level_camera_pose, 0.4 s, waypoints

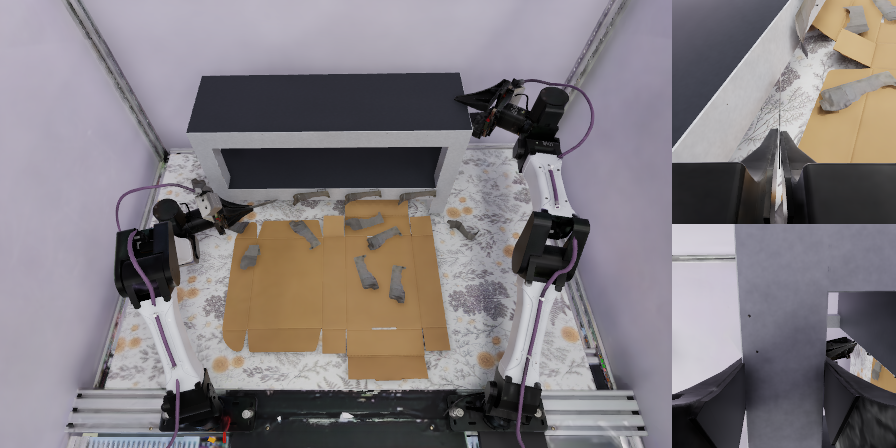R 269 672 727, -81 -1 59, -1 100 0, 50. L -251 879 592, 92 0 40, 39 22 -89, 2. Camera 977, -2 85 52, 100 2 0
R567668432419499559499600500050 L437720398592500540539522411002

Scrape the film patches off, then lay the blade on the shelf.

R567669432419501558500600499008 L445719401592500540539523411000
